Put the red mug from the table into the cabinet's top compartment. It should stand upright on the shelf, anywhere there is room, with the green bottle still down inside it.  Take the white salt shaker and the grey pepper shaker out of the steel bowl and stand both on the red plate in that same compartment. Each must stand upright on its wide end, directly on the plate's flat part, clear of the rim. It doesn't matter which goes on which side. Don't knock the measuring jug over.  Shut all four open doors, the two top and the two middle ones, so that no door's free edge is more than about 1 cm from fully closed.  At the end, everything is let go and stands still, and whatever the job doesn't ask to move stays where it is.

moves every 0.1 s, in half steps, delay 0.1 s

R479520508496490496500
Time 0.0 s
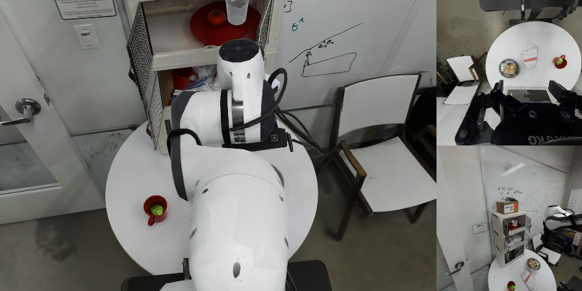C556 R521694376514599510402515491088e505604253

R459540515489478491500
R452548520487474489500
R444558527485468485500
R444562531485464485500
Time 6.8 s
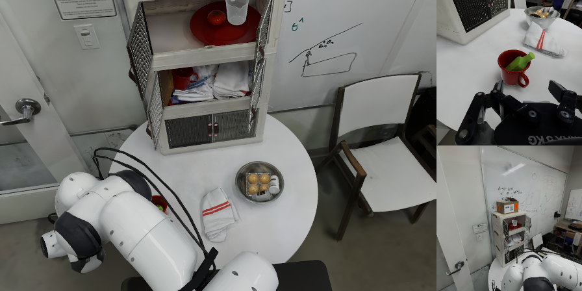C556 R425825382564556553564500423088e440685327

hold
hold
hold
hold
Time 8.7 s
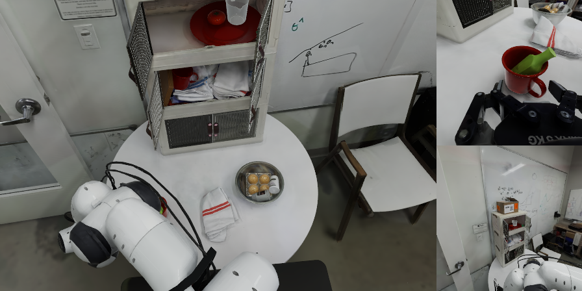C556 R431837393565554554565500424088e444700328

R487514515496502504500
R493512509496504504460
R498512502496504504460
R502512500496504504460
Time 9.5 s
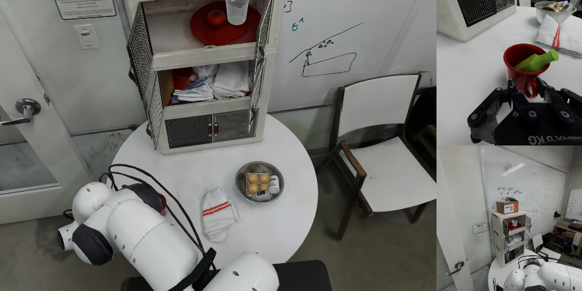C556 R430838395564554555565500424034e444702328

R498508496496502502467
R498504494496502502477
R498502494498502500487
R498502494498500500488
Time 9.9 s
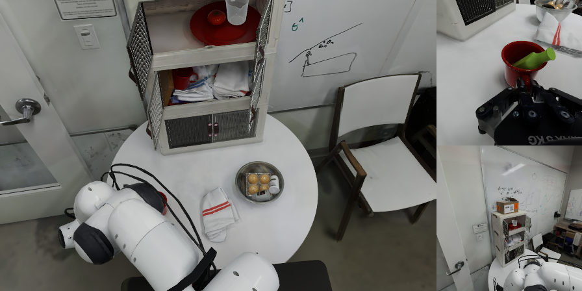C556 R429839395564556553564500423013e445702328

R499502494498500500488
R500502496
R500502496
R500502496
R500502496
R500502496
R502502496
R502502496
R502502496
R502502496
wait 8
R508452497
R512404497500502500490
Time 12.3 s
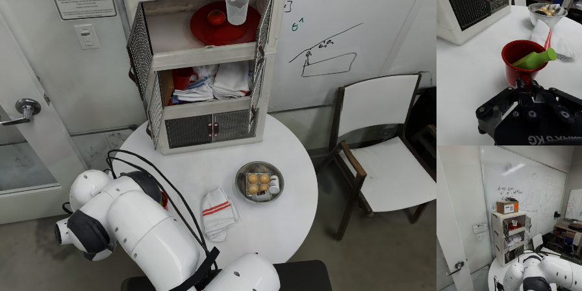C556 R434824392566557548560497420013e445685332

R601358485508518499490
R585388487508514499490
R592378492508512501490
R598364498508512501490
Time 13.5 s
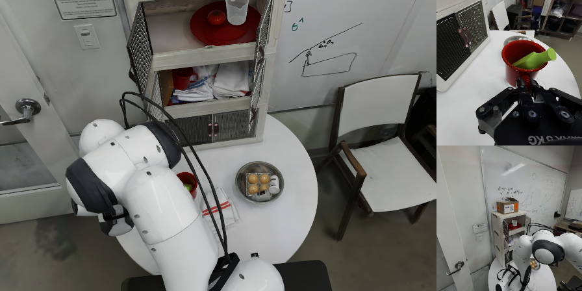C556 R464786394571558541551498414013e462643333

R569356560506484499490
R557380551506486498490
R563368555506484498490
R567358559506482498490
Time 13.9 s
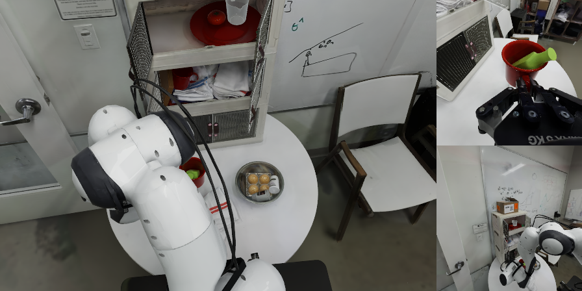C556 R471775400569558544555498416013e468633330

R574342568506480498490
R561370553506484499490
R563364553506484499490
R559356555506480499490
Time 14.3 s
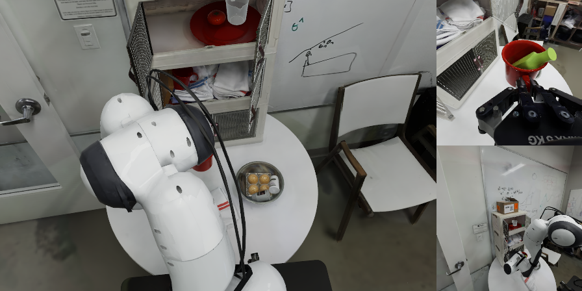C556 R479758410565558549561498421013e477622324

R560340563506476498490
R548368548506482498490
R542360551506480499490
R537354553506476498490
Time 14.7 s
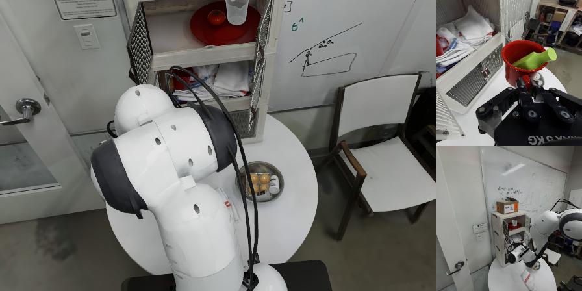C556 R484744417561558554567499426013e484615318

R532338566506470498490
R528368550506476498490
R526362550506474499490
R516358553504470498490
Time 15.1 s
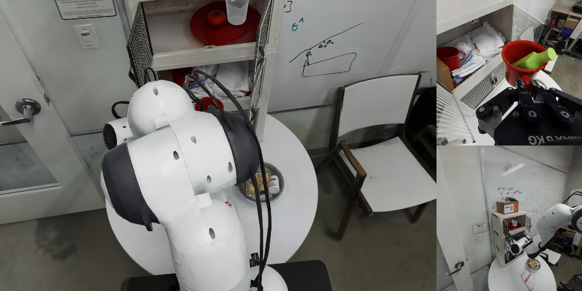C556 R486727426554558561576499435013e491609310

R510342565506464498490
R500328574506460498490
R503362558508470497490
R497362560508470497490
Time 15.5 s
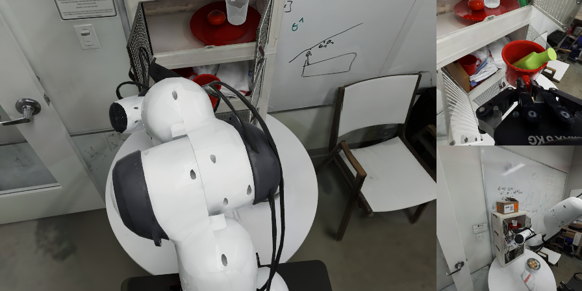C556 R484707435540559570587500450013e497606303

R485362563506466496490
R474348576506460498490
R487376559506472498490
R501412540506484498490
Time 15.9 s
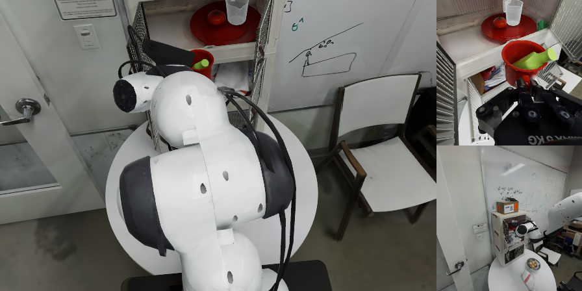C556 R480691444528558577594500466013e499604300

R508450519506494498490
R509470511
R511472509
R511472509
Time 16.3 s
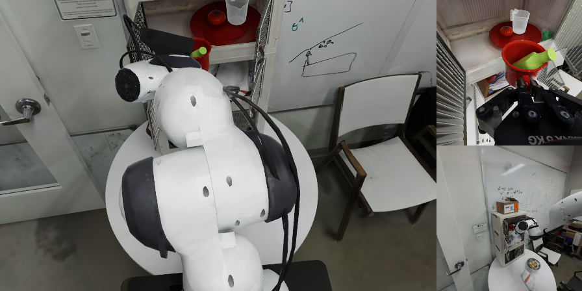C556 R480689445527557577594500467013e500604299

R511474507
R506478505
R502484502
R498492498
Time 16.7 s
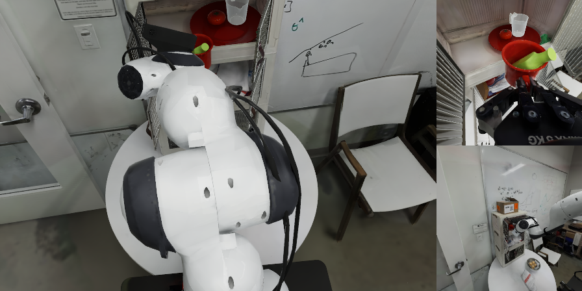C556 R481687446527556578594500467013e500604299

R496498498
hold
hold
hold
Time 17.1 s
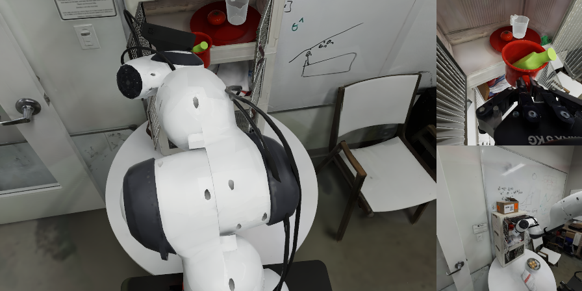C556 R481686446527556579595500468013e500604298

R504502500
hold
hold
hold
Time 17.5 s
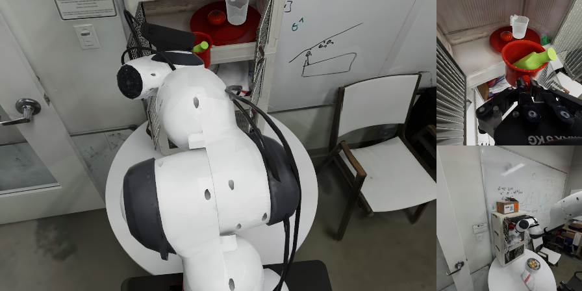C556 R481686446527556579595500468013e500604299

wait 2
R490504527500488500490
R481504556500474500490
R481506560498474502490
R481506582498468500490
R476506596500462498490
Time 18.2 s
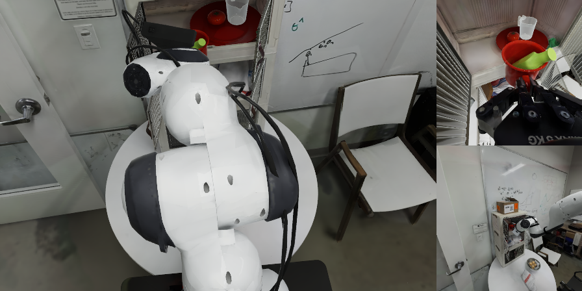C556 R479686450518556581598500478013e500605302

R477504586500468498490
R474506597500466498490
R469506603500462500490
R471504589500468502490
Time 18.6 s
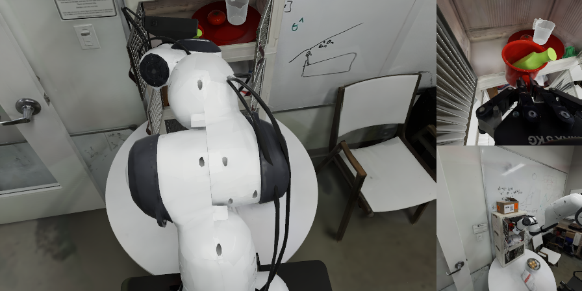C556 R475687462503557582600499497013e500610313

R472504597502466502490
R468504597502464502490
R473500583502470502490
R479500566504478504490
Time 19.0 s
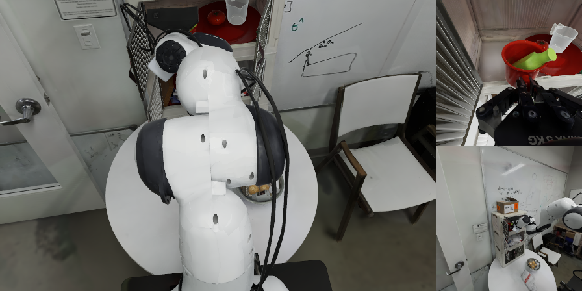C556 R472688471492558581599498511013e501614321

R480510570504478504490
R475516580504476506490
R473532585504480506490
R481542582505488508490
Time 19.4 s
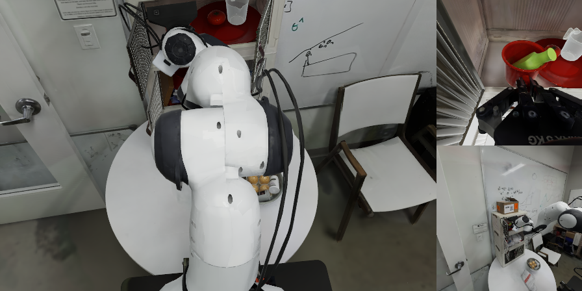C556 R469691478485558580598497521013e504620329

R486540571505494508490
R483534560505496508490
R482524552504496506490
R484516546504498506490
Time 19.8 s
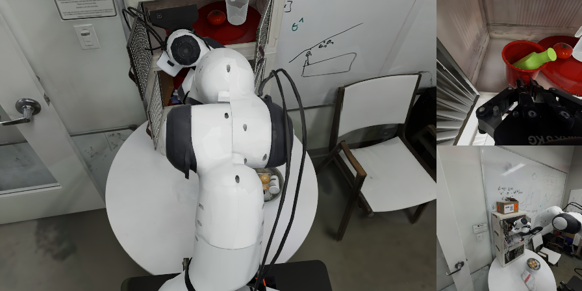C556 R467700485482558579597499523013e506627336

R487510539506498503490
R493504535506498503490
R494504529506498505490
R496504526504500506490
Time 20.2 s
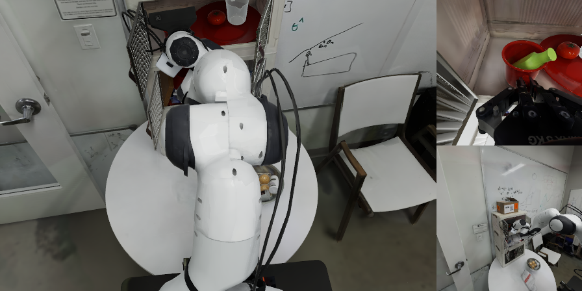C556 R466703487482558579597498524013e505630339

R496506524504500506490
R496508524504500506490
R496506522505500508490
R496504520503502508490
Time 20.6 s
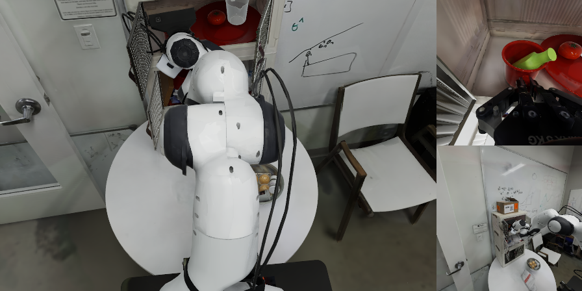C556 R466704488482557580597497524013e504631340

R498504518503502508490
R497504516502502506490
R497504516502502506490
R497504516502502506523
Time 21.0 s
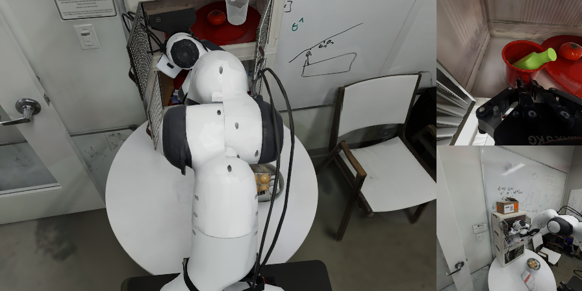C556 R466704488482557580597498524013e504632341

R499504514501502506523
R499502510500500504521
R501500506500500504512
hold
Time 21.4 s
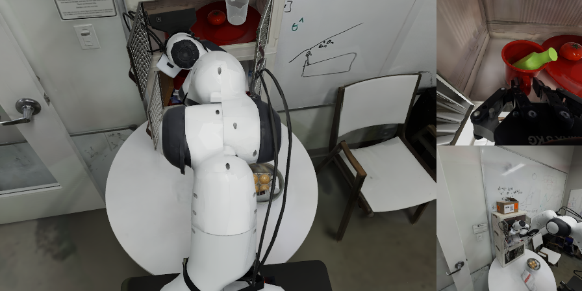C556 R466705490481556581597499524036e503633342

hold
hold
hold
hold
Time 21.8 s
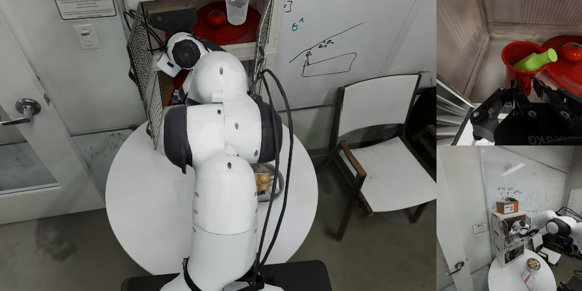C556 R466704490480556581597501523036e504634342

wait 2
R500502496
R500502496
R500502496
R500502496
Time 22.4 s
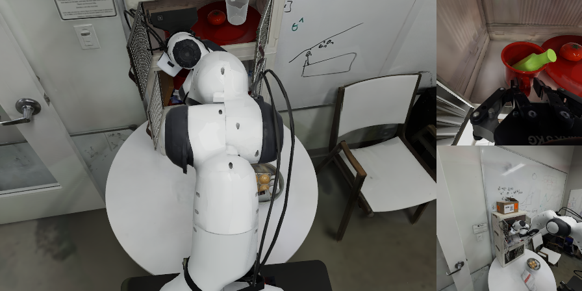C556 R466704490480556581597501523036e504634342

R500502496
R500502496
R500502496
R500502496
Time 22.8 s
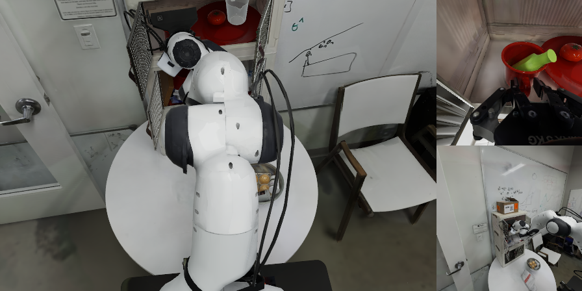C556 R466704490480556581597500524036e504634342

hold
hold
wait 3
R508474473
R514450449
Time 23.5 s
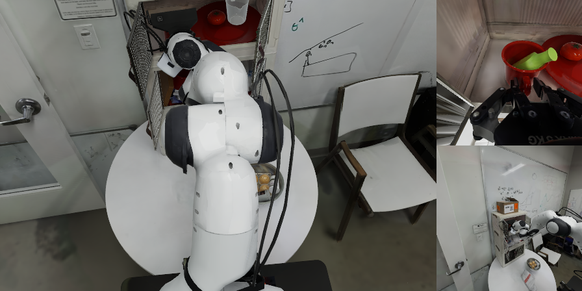C556 R466704489480556580597500524036e504631340

R528440425
R541438410
R550450405
R558462401
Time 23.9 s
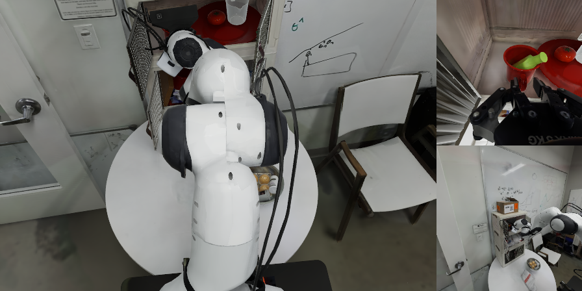C556 R469696482480555581597499524036e504625334

R556470399
R554474397
R539480416
R539496416492510505510
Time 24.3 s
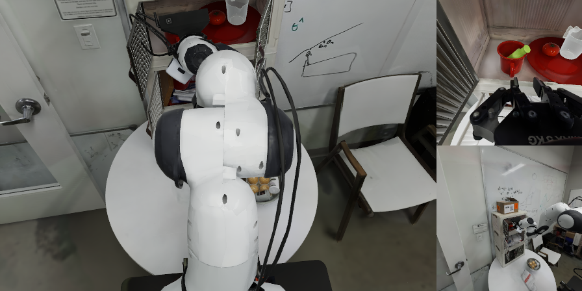C556 R477692470481556581597498524036e504617325

R541512416489514507510
R545522412487518507507
R536516431491514507500
R532534445487520507500
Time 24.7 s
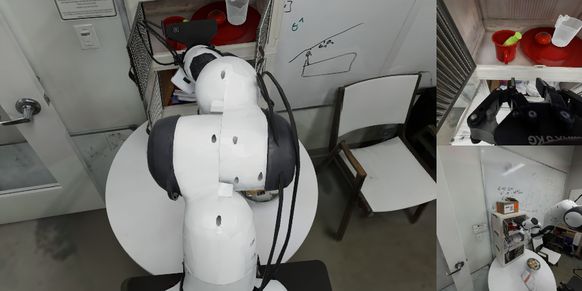C556 R483695459485560579598500519046e503612318

R526552456483526509500
R525566462481530510500
R525576468479532510500
R528580472479534510500
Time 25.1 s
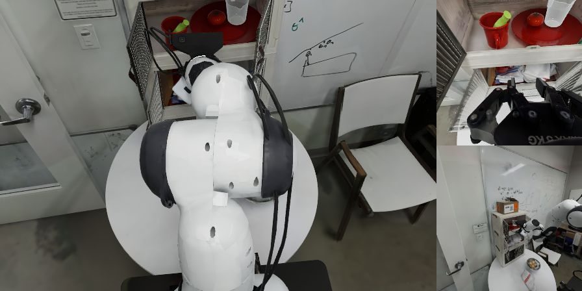C556 R488705452493568573600505505046e502610315

R526576478481532510500
R527580482481534510500
R525586484481534510500
R521586486483534509500
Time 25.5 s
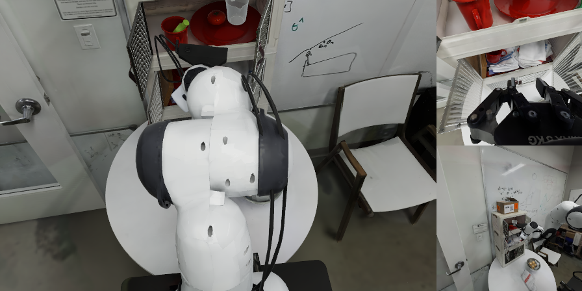C556 R492716448500575567599508490046e500611316

R517590487485534509500
R515590487485534509500
R517592487485536509500
R517592487487536509500
